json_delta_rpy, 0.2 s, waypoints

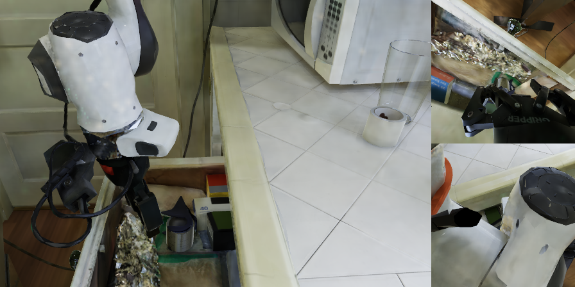R 321 -158 -122, 10 1 -100, -4 100 0, 88. Camera 214 -592 319, 42 72 -55, 86 -51 0

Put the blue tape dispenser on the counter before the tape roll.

{"arm": {"position": {"x": 28.4, "y": -10.9, "z": 20.0}, "rotation": {"roll": -0.1, "pitch": -1.2, "yaw": -0.1}}}
